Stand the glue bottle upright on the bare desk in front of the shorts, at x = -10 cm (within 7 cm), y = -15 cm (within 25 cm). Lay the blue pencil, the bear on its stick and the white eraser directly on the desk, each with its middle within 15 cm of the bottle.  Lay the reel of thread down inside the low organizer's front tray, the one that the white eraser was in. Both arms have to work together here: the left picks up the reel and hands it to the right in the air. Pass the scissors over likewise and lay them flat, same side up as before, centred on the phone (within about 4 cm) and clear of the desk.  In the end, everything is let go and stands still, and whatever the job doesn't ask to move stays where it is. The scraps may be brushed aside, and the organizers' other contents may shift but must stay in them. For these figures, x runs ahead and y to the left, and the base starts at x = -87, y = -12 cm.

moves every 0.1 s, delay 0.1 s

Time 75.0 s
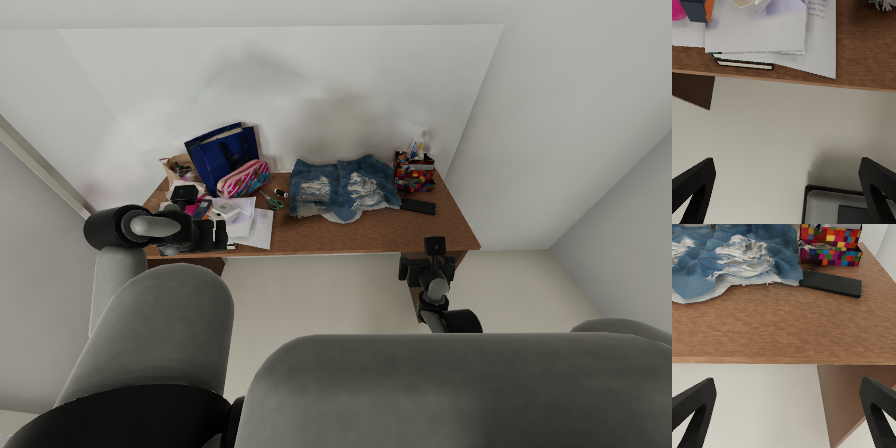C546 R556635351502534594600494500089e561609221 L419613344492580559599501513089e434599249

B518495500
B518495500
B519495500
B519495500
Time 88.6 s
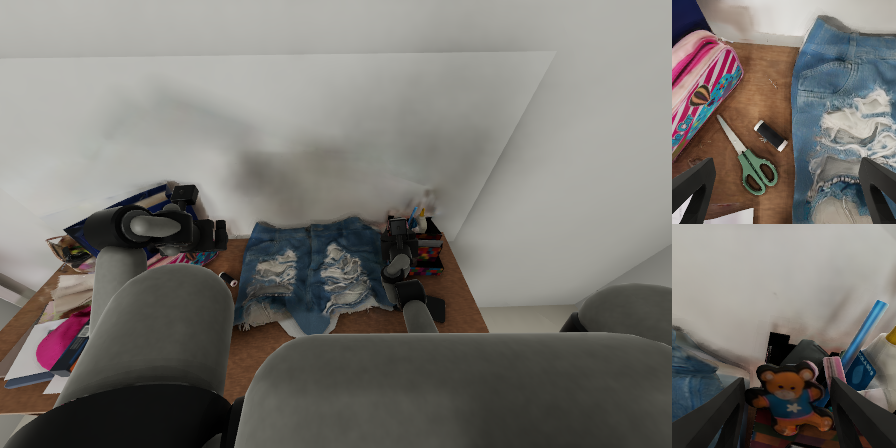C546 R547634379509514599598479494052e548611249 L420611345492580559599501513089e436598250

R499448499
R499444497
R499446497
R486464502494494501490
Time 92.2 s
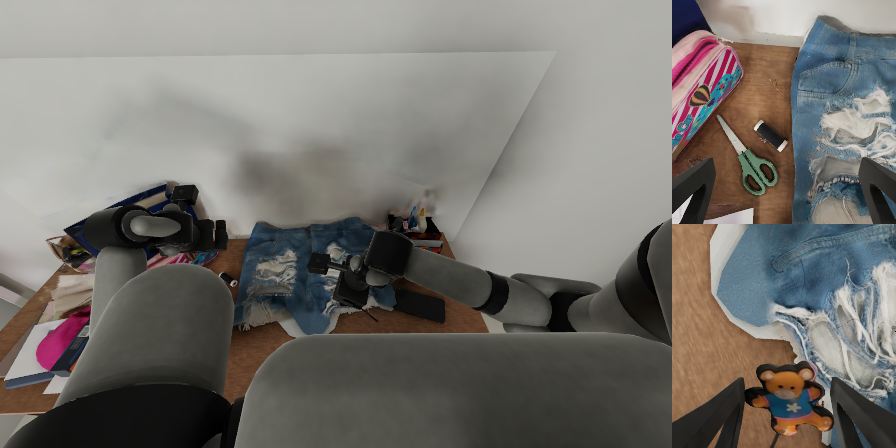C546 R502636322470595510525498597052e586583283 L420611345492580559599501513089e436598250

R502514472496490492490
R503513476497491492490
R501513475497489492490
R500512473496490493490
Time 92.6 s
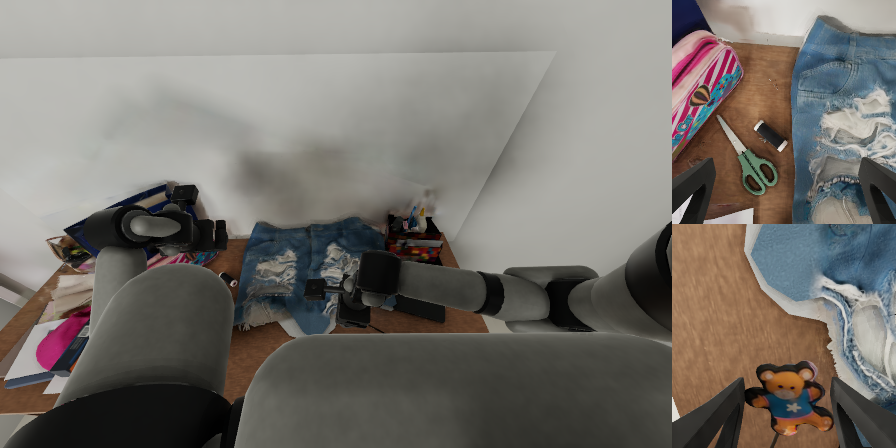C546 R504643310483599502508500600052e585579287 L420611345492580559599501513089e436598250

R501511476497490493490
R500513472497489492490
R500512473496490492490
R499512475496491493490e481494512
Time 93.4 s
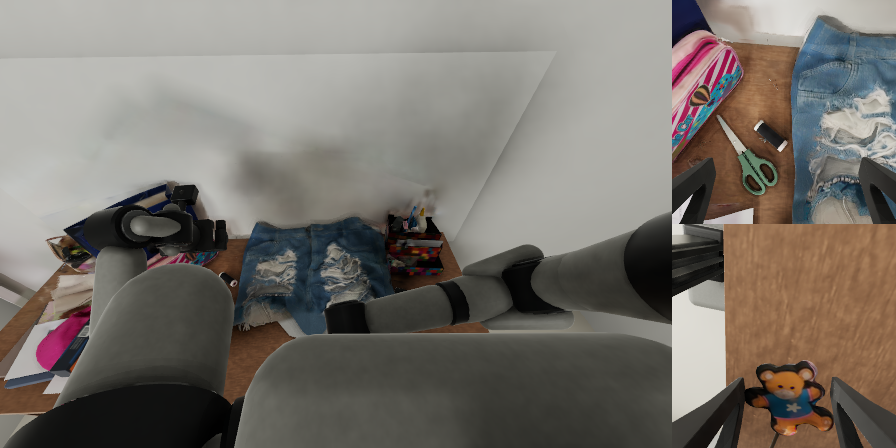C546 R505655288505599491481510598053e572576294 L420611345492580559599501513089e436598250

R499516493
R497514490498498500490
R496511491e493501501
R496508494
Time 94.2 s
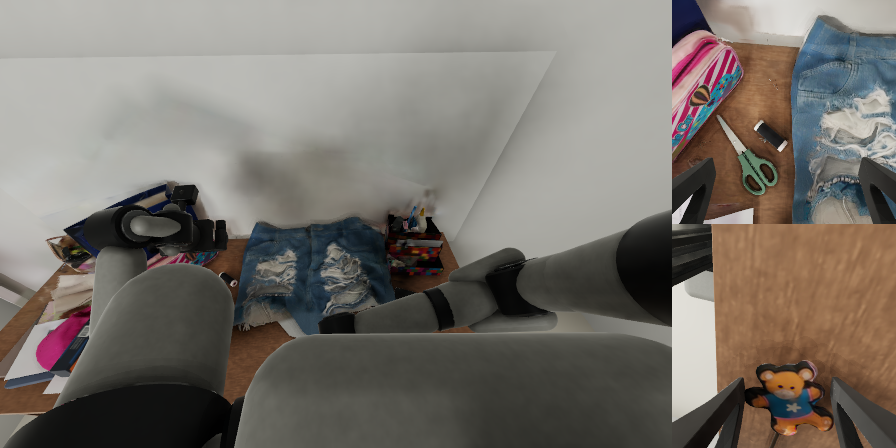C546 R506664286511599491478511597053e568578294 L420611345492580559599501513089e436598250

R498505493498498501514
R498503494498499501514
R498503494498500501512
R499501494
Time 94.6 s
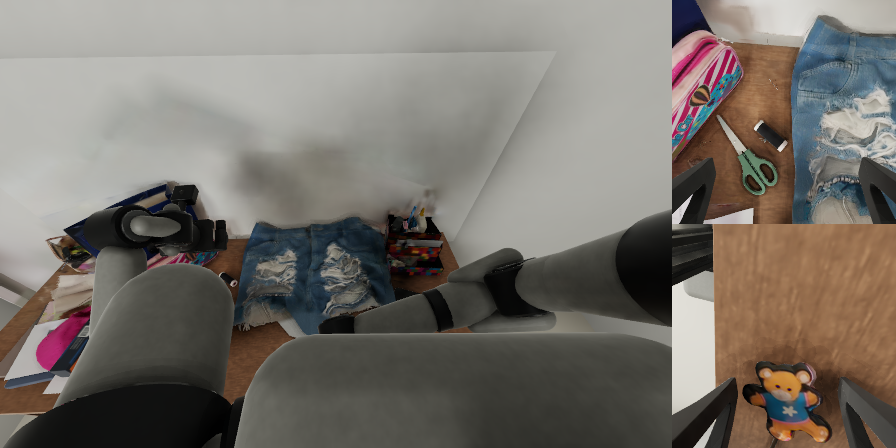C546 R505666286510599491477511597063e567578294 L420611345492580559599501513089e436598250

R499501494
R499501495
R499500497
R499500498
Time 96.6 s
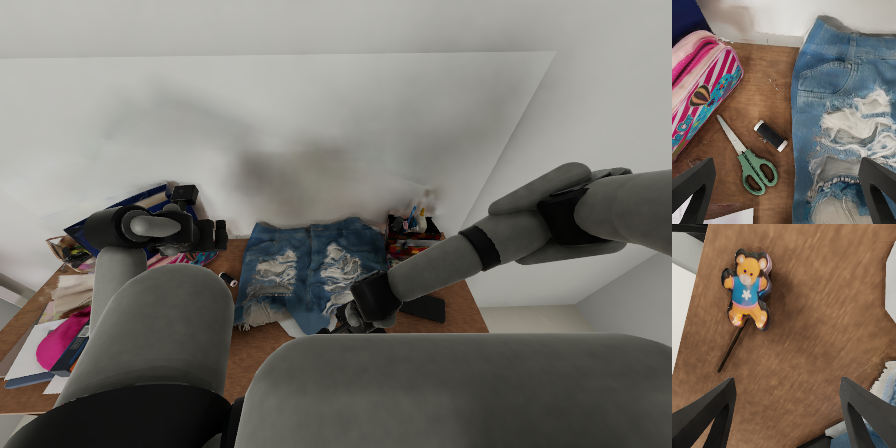C546 R513648300504600494450507586064e575546304 L420611345492580559599501513089e436598250

R519494529503494500500
R518494525503494500495
R518494527502489501495
R525493537503489501500
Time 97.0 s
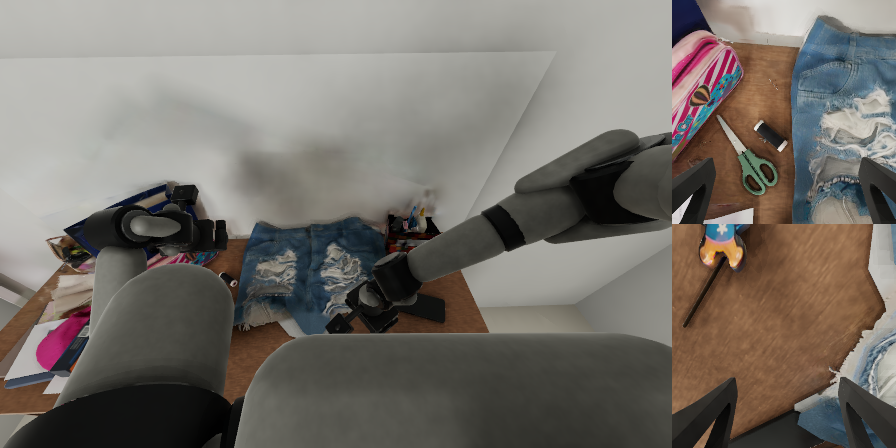C546 R519647310502600497438504579061e579537303 L420611345492580559599501513089e436598250

R519494528504495500500
R518495523503494500500
R518495525502489501500
R523492536504488501500
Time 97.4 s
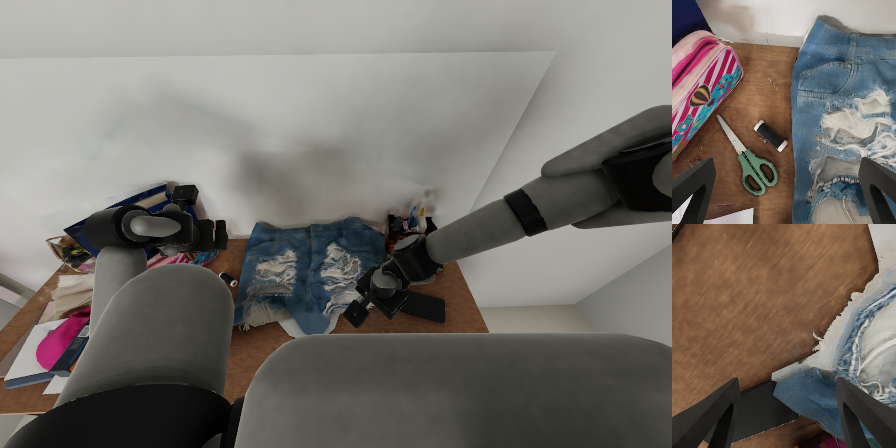C546 R525646319500600500428500569059e582530301 L420611345492580559599501513089e436598250

R527491540504489501500
R524492536503489502500
R522492536503489502500
R513493524503494501500
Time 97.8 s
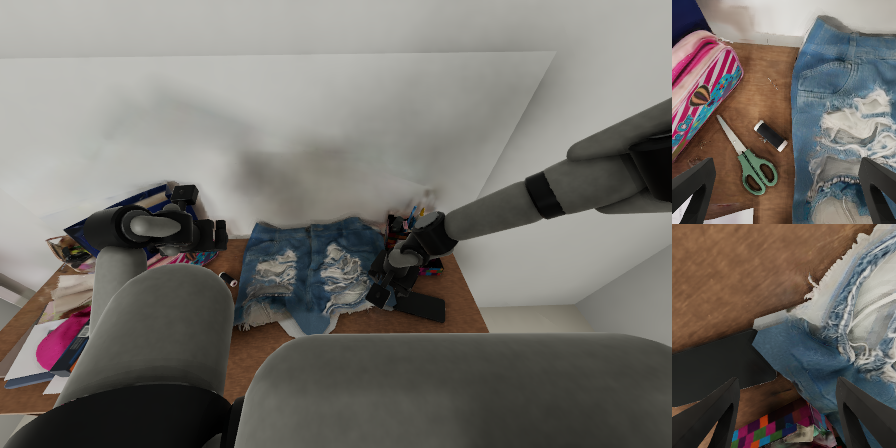C546 R534644332497600502416496555059e584526299 L420611345492580559599501513089e436598250

R513493524503494501494
R514493527503490503494
R521491538504489503500
R513494523502494502500
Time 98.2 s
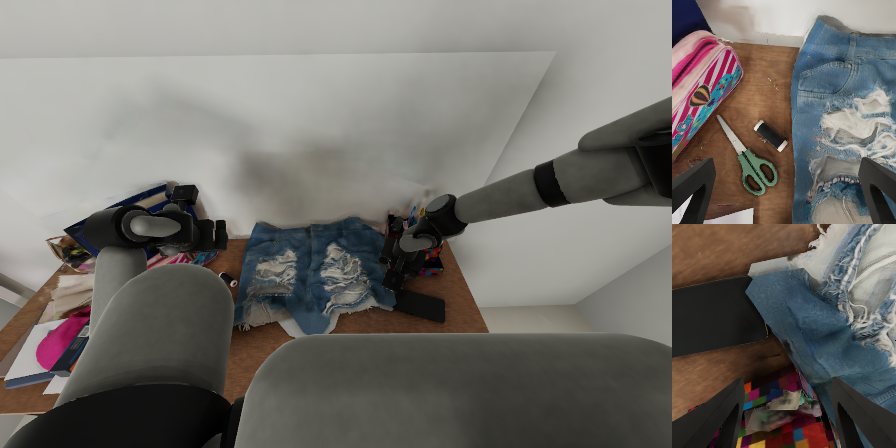C546 R539642341495600504411493545053e584525299 L420611345492580559599501513089e436598250

R512497522502494501500
R512499525502489503500
R516499532503490503500
R510499521502493502500
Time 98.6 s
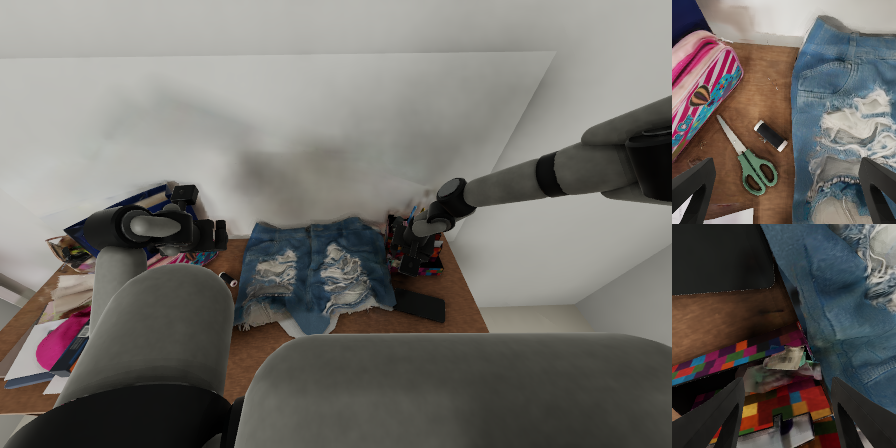C546 R548641354491599507406490531053e583527300 L420611345492580559599501513089e436598250

R499508510500496502500
R494514505500497502500
R495516505e497517504
R497512504500498501500
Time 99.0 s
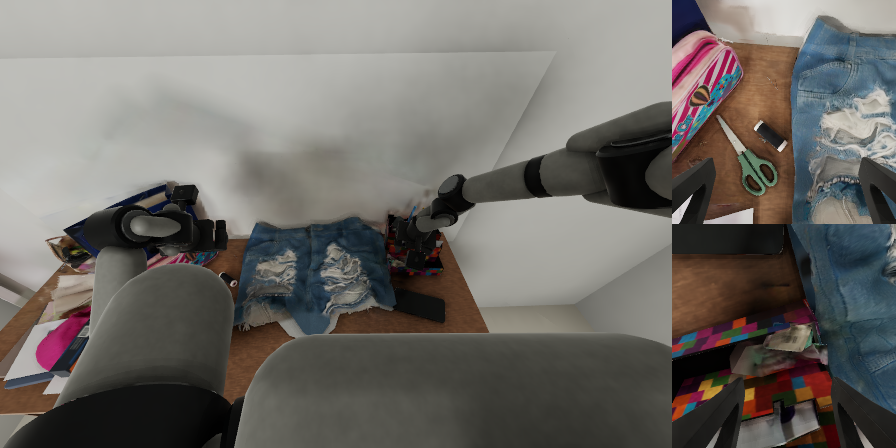C546 R550643358490599507404488526053e581531302 L420611345492580559599501513089e436598250

R500509504
R501507503
R496506503501499502500
R495505504
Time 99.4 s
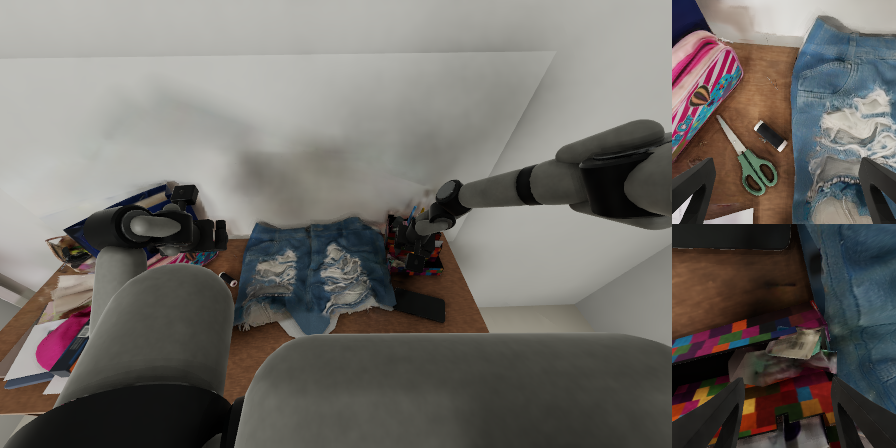C546 R551648359490599507404489525053e580536303 L420611345492580559599501513089e436598250

R497506504
R498505504500499501500
R496502502
R495499501
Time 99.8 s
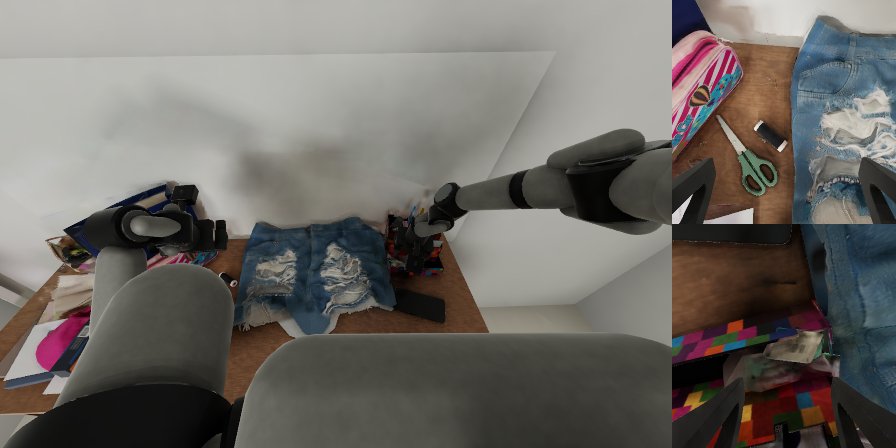C546 R551651360489599507403488523053e579539304 L420611345492580559599501513089e436598250

R496498501
R497498502
R497498502
R497498501
R499499501
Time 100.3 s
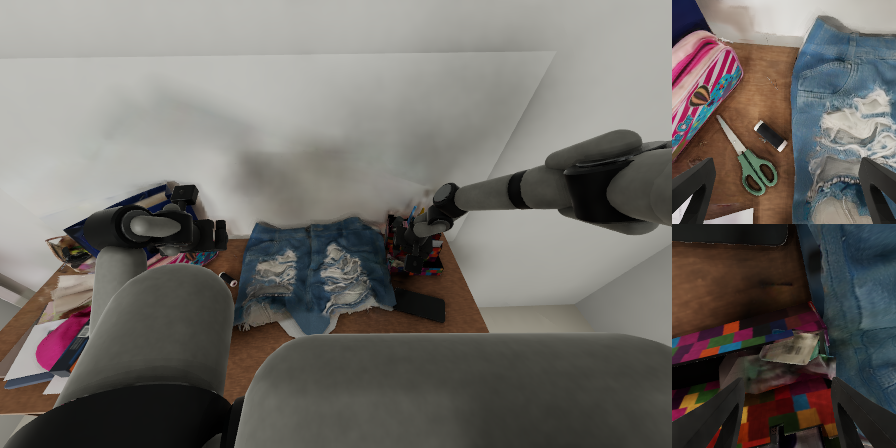C546 R550651361489599507403487523053e578539304 L420611345492580559599501513089e436598250

R499499501
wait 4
R501502501501501500494
R501505502501501500494
R501508501501501499500
R501509501502501499500
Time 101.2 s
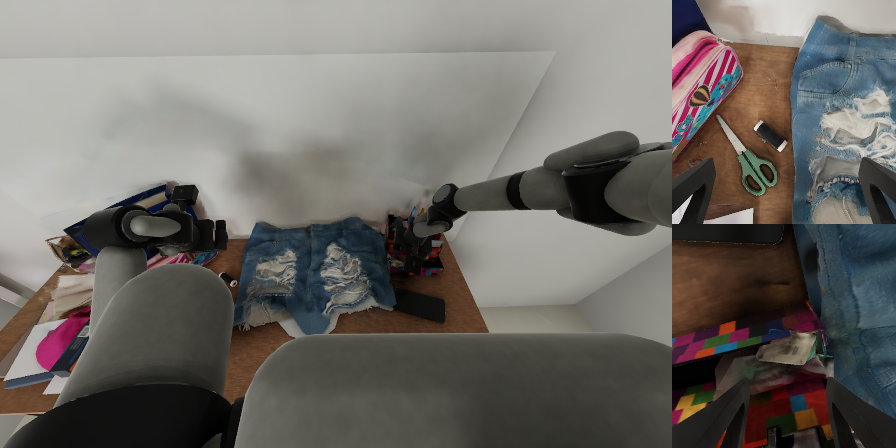C546 R550652361488599508404487523047e578540304 L420611345492580559599501513089e436598250

R501507500
R501507499
R501508500
R501509500
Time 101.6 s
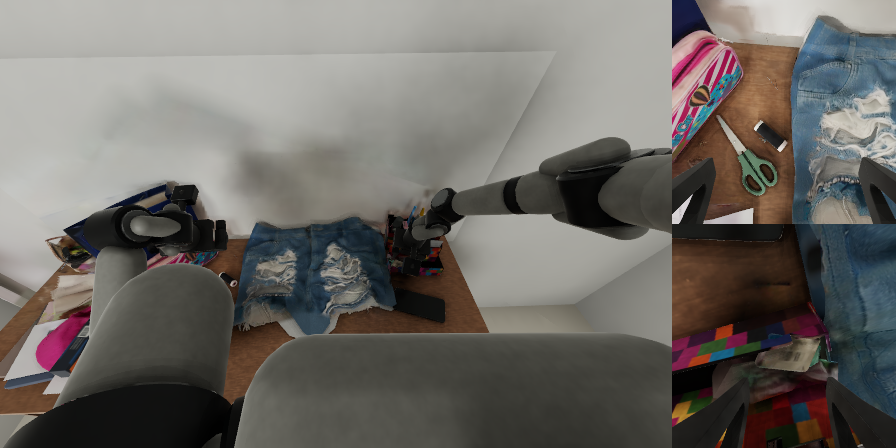C546 R550654361489599509404487524047e578541304 L420611345492580559599501513089e436598250

R499509500
R499508500
R499508500
R500508500
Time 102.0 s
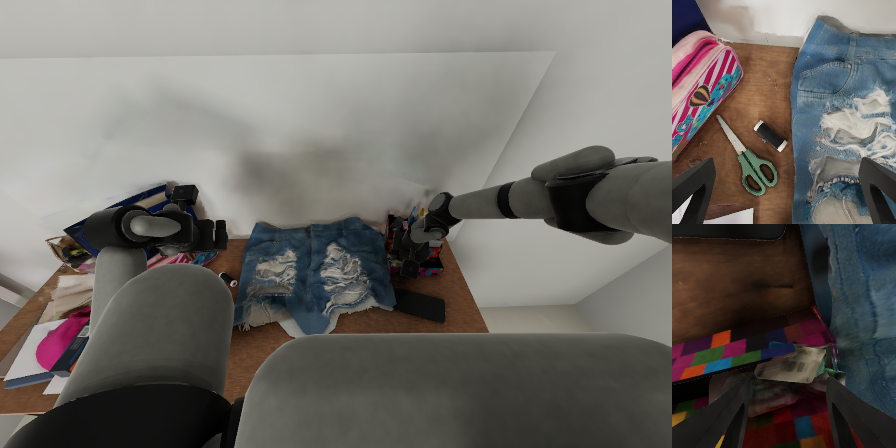C546 R549657362489599510404487524047e576544305 L420611345492580559599501513089e436598250

R500509500
R499507499
R499504497
R499502498
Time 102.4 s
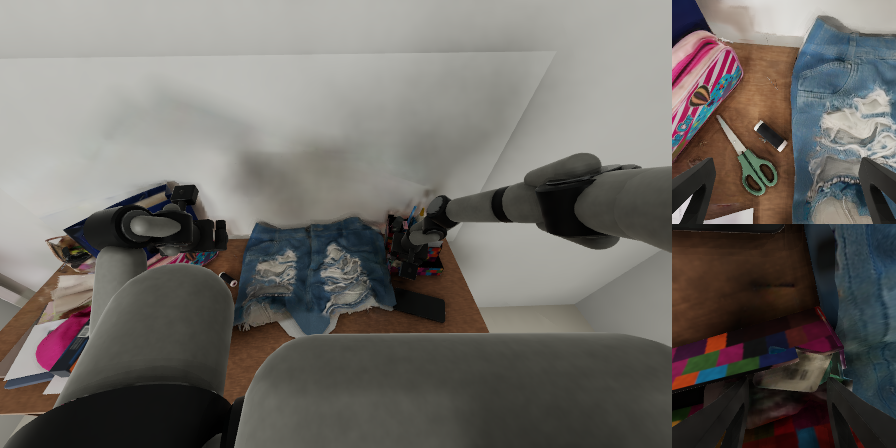C546 R549660362489599510404487524047e575546305 L420611345492580559599501513089e436598250

hold
hold
hold
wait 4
R501499500500500500460
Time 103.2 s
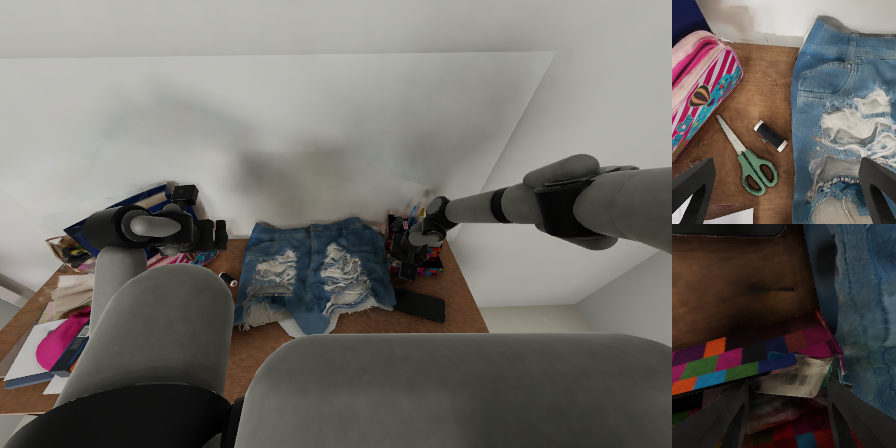C546 R549660362489599510404487524047e575547305 L420611345492580559599501513089e436598250

R500499500500500500460
R501500499500500499464
R501500499500500500464
R501499500500501500464
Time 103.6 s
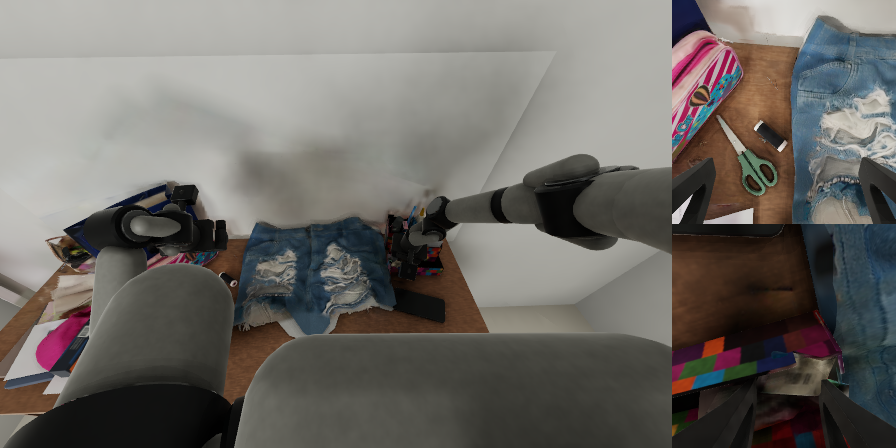C546 R549660362489599510404487524038e575547305 L420611345492580559599501513089e436598250

hold
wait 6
R500491501
R500482503
R501474506
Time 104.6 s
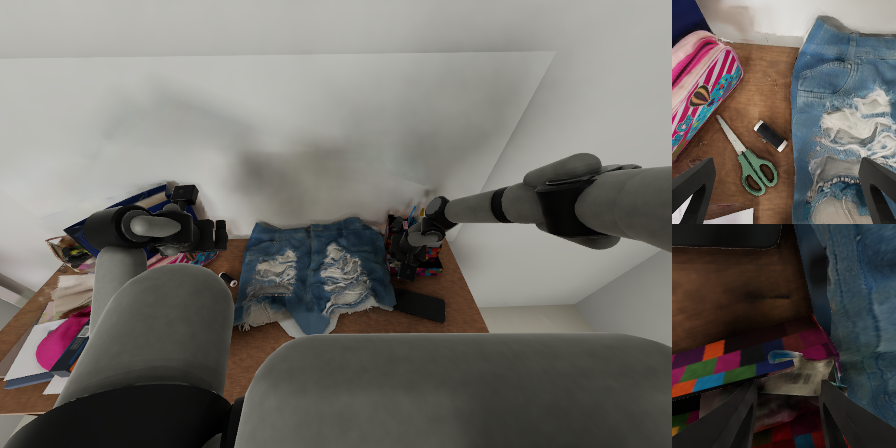C546 R548659361488599509404487524038e575545305 L420611345492580559599501513089e436598250

R505470508
R505481505
R504493502
R502499499
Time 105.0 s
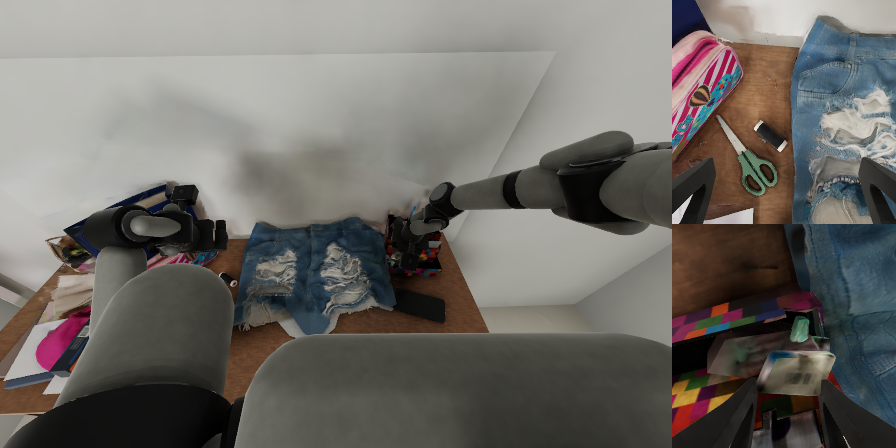C546 R548651364489599511404486524038e577539305 L420611345492580559599501513089e436598250

R502500499
R502500499
hold
hold
hold
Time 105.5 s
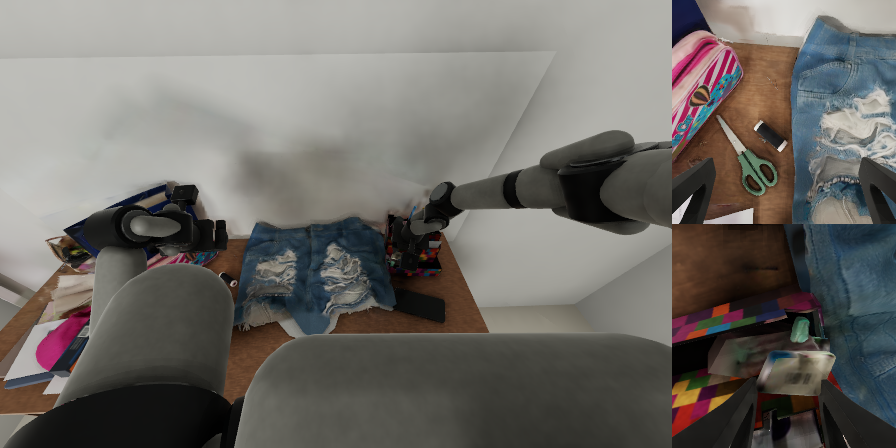C546 R548651364489599510404486524037e577539305 L420611345492580559599501513089e436598250

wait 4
R499488497
R499478494500501500490
R492480487501507500490
R485488484503513499490
R482496477501512499490
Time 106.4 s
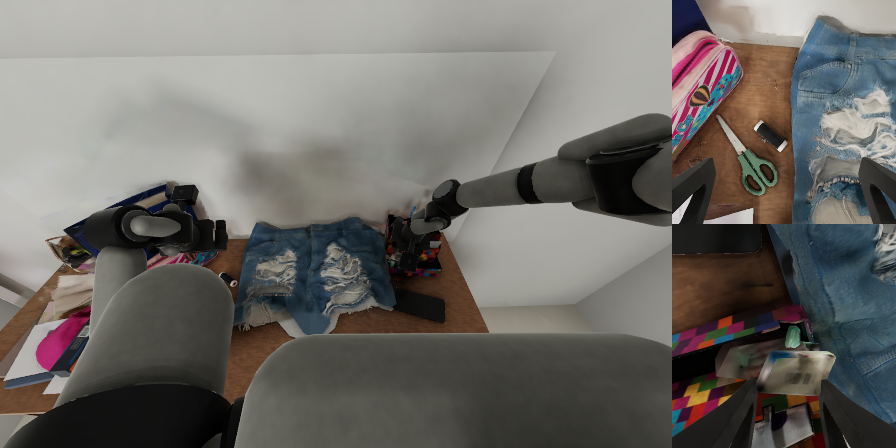C546 R547646360489599510405486528037e581534303 L420611345492580559599501513089e436598250

R481499476500512500490
R482498479501514499490
R484497480501512499490
R481499477501512500490
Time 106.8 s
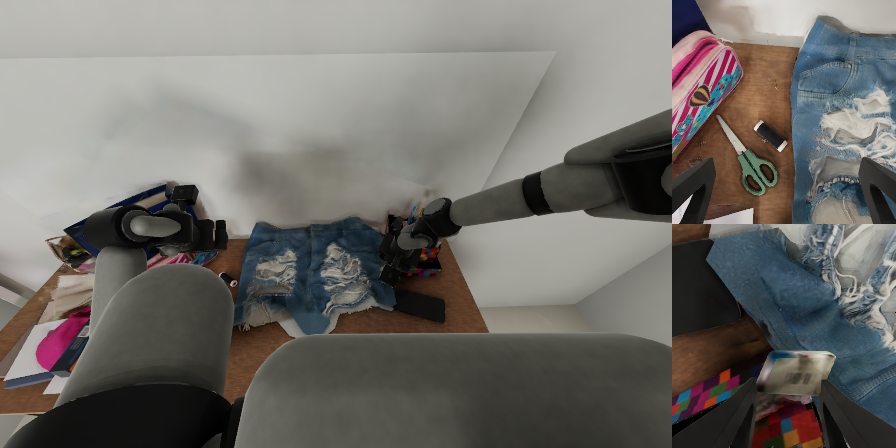C546 R537647348491599511412487546037e584531300 L420611345492580559599501513089e436598250

R481499477501514499490
R482500477500512499490
R480501476500512500490
R479503472500513500490
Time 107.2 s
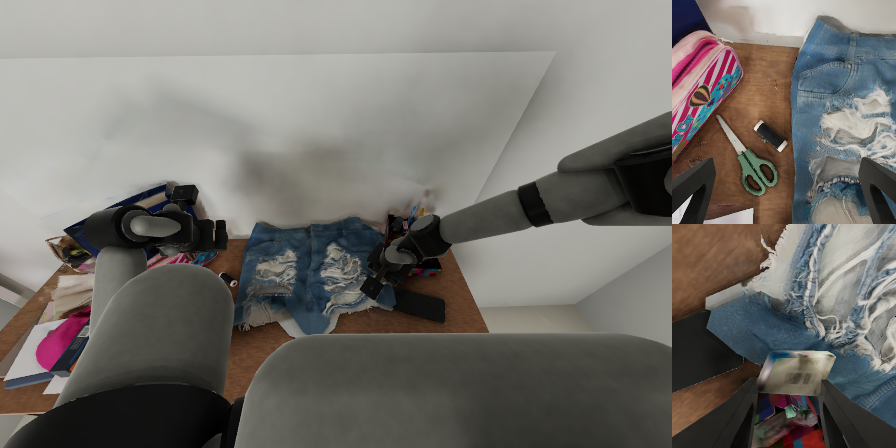C546 R530646339494599514423487562037e584532300 L420611345492580559599501513089e436598250

R475503471499511501490
R475502472499511501490
R476501474501513500490
R474501474501511501490e494524503
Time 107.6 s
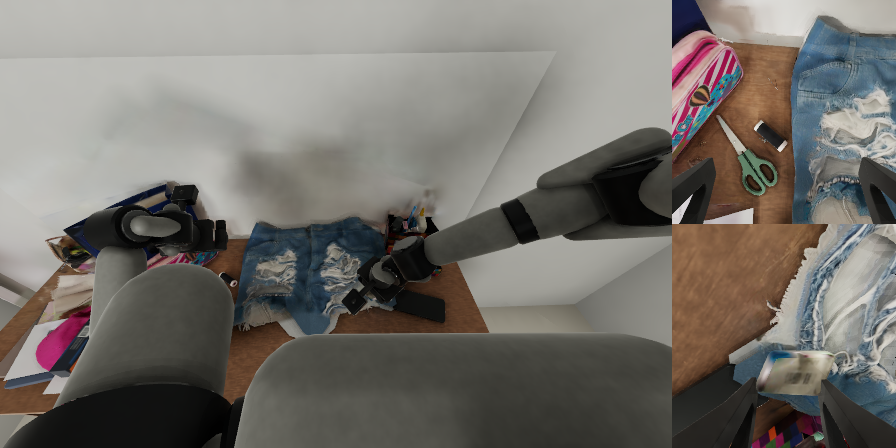C546 R523648329498599514436488576037e583538301 L420611345492580559599501513089e436598250

R472502472500511502490e492528503
R476504472500513501490
R475503472499512501490
R473507472499510501490
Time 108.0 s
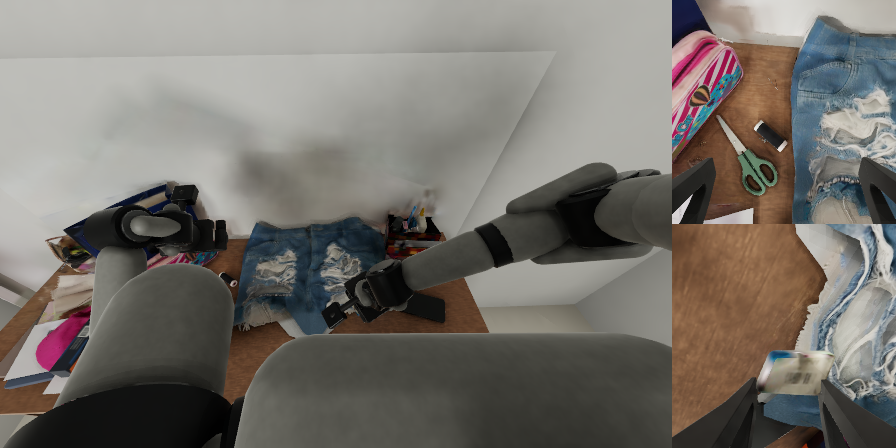C546 R515650318500599515451487586037e579549302 L420611345492580559599501513089e436598250

R475512474500510501490
R477514473500509501490
R486509483500506500490
R492511491
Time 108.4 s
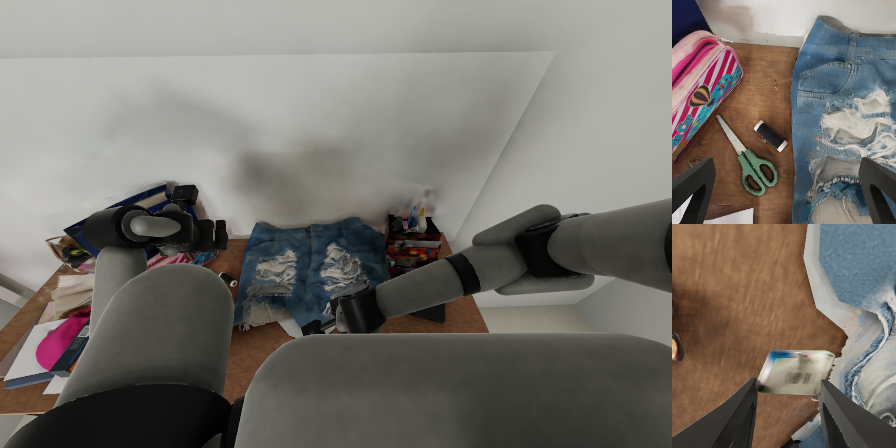C546 R506655308501599514462488592037e573563301 L420611345492580559599501513089e436598250

R496513499
R497514498
R494510497
R493508497
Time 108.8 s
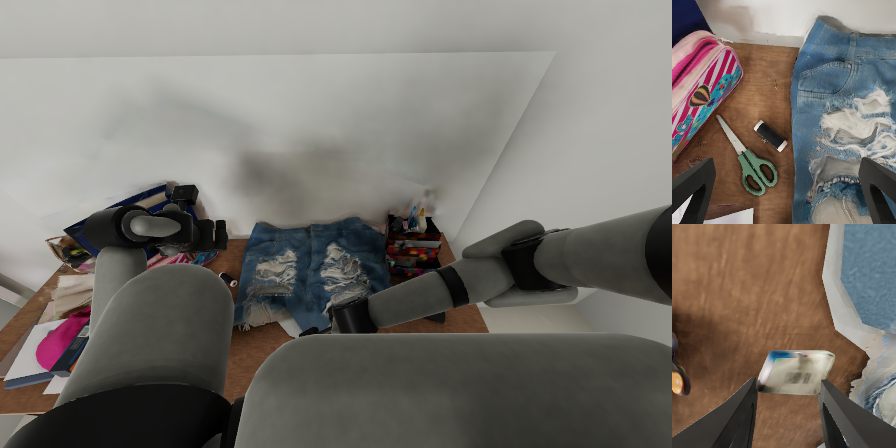C546 R506660307503599514465488593037e571568299 L420611345492580559599501513089e436598250

R494506498
R495505499
R496505499
R496506498
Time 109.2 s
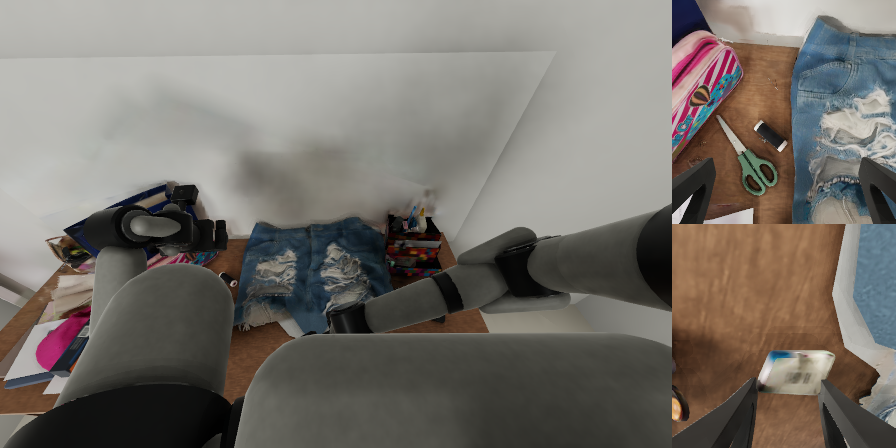C546 R504664306503599514465488593037e570571298 L420611345492580559599501513089e436598250

R496505498
R495502499500500501514
R496499500501500501514
R497498501501500501513
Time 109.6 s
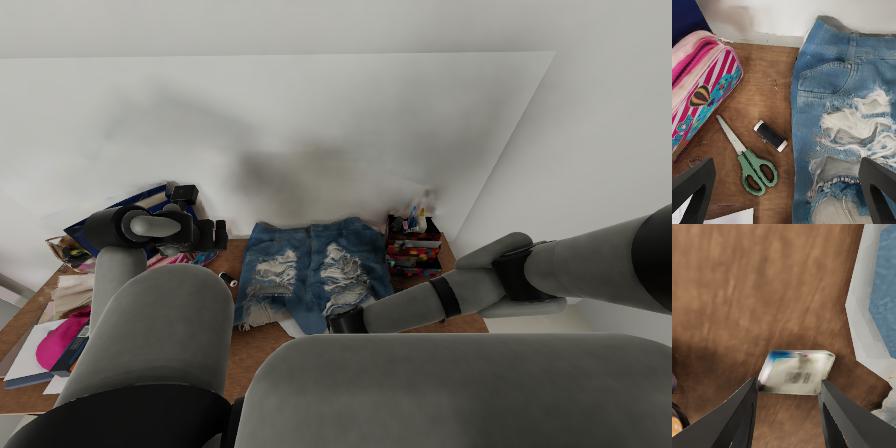C546 R504666305503599513465489593037e569572297 L420611345492580559599501513089e436598250

R497498502e496496503
R498498502e496495503
R498497503
R499497503
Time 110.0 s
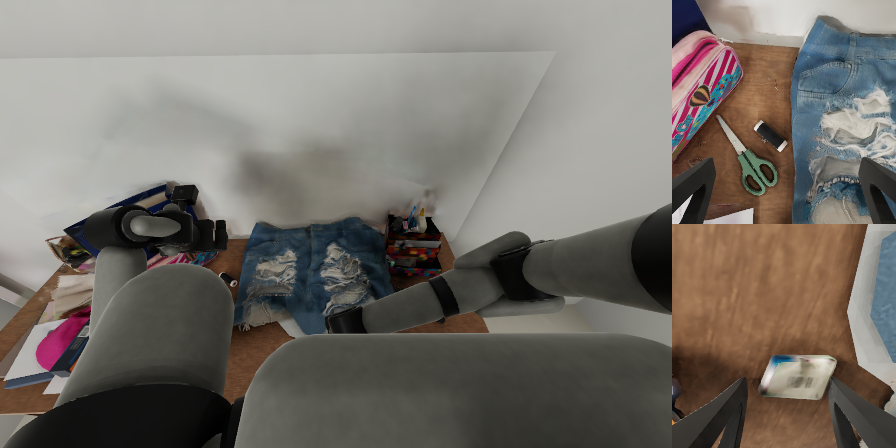C546 R504666304502599513465488593050e568572298 L420611345492580559599501513089e436598250

R499498501
hold
hold
hold
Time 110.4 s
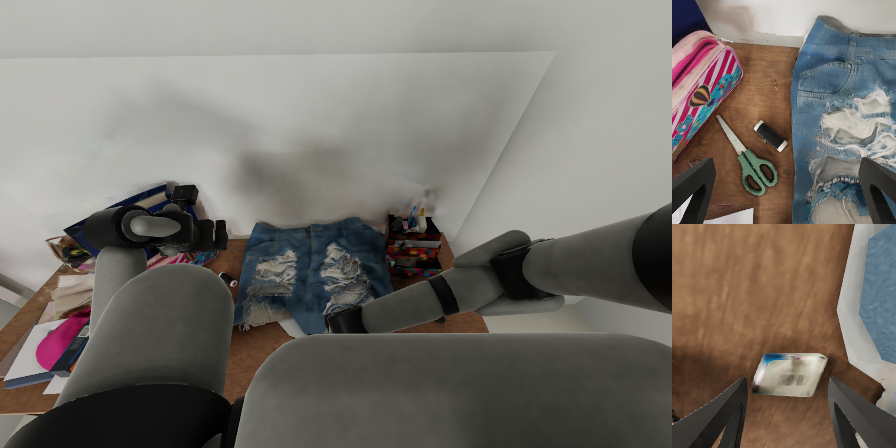C546 R503666305502599514465487593050e568572298 L420611345492580559599501513089e436598250

hold
hold
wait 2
R500487500
R500474500
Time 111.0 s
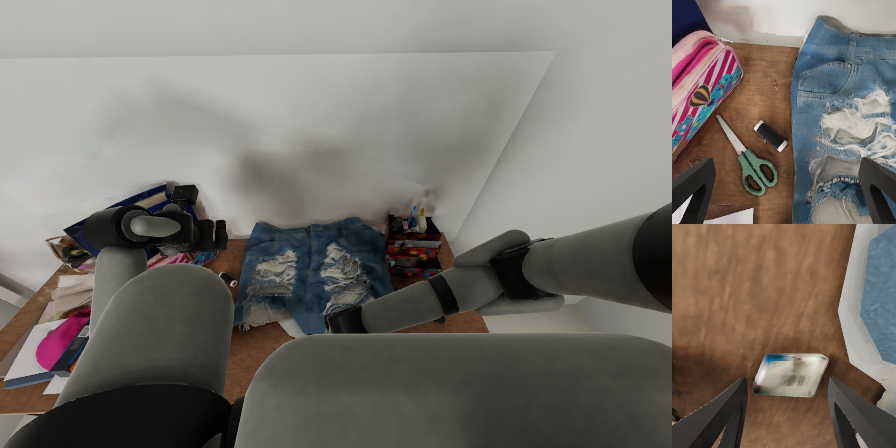C546 R503665305501599514465487593050e569571298 L420611345492580559599501513089e436598250

R503465511502504504500
R507465523504509507500
R516477532506514509494
R517488530506515510494
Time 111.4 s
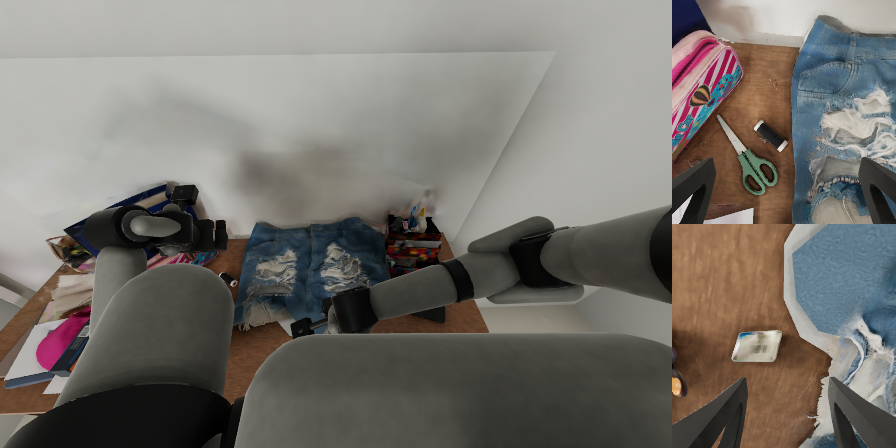C546 R500652308493598517469482593050e573566299 L420611345492580559599501513089e436598250

R514495526505514512492
R511497522504513513500
R511495525504514513494
R511495525504514512500e520508483
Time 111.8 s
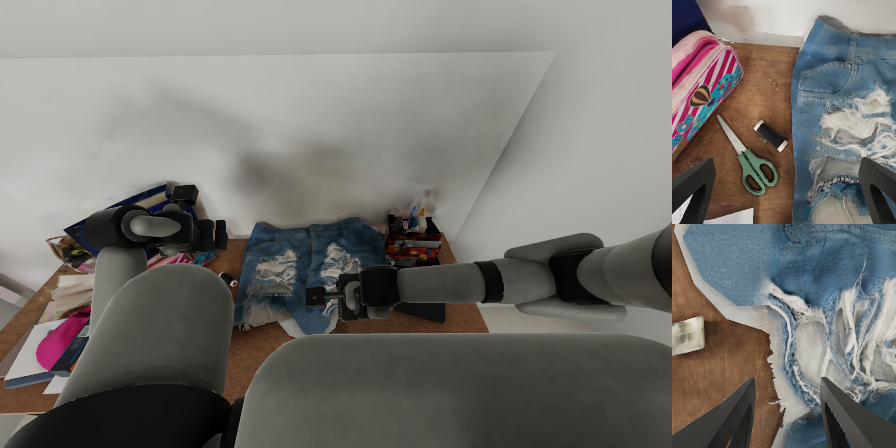C546 R504647322481594528493470595040e585569293 L420611345492580559599501513089e436598250

R511496523505514512494e517508482
R511496523505513513500
R513496523504513513495
R515496523504514512500
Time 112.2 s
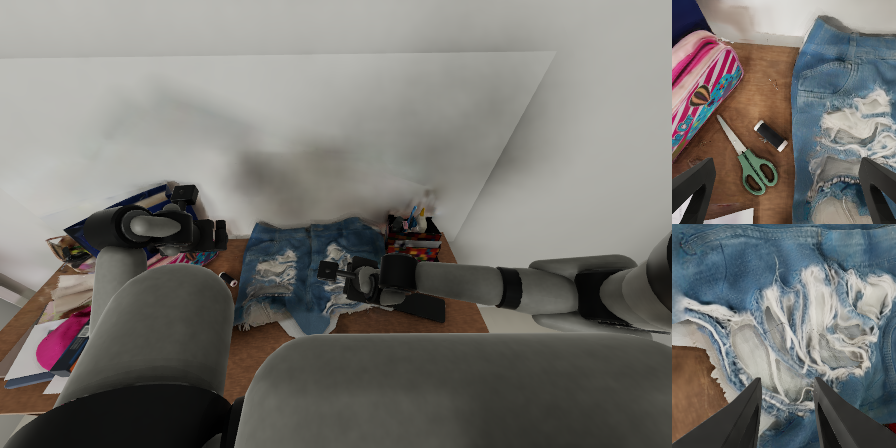C546 R507643335469586542517462591032e592572287 L420611345492580559599501513089e436598250

R516495522504513513500
R516495521504513513500e511519472
R521495522505513512495e509521470
R519497518504513513495
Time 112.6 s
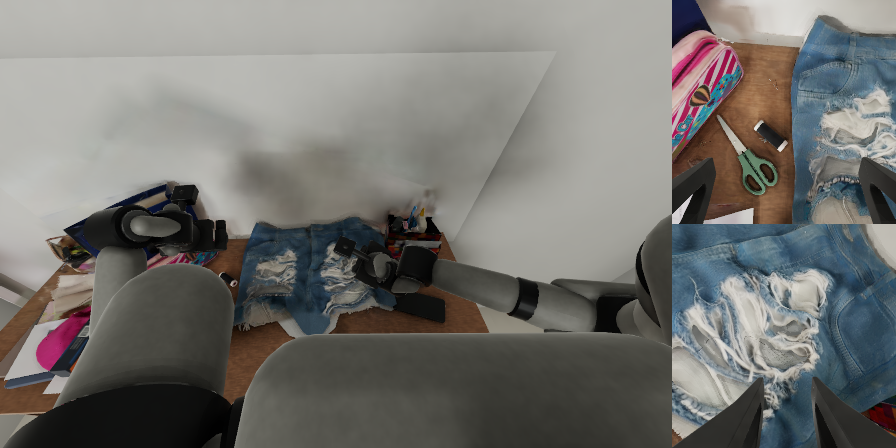C546 R514638349463573557545461580028e597578278 L420611345492580559599501513089e436598250

R523499516503512513500
R527494519505513513500
R530493518505513512500e504515472
R530495515504512512500e501519470
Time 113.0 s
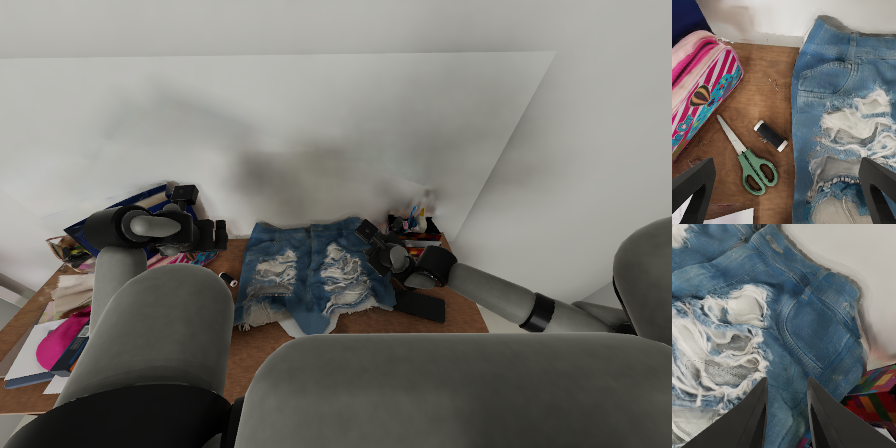C546 R521634358461562568564465569024e600582270 L420611345492580559599501513089e436598250

R517502504501506508500
R517503503501506508500
R525496511504510512500
R522498509503508507500e494514480
